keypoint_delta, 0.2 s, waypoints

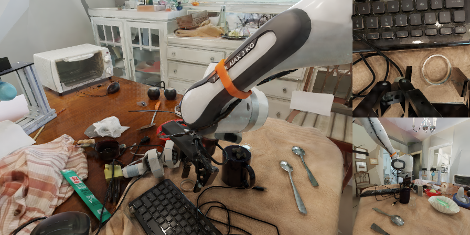R 35 484 446, -22 96 -14, -52 0 86, 58. Camera 518, -1 51 86, 100 2 0

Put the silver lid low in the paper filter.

R489516504499500504504500497
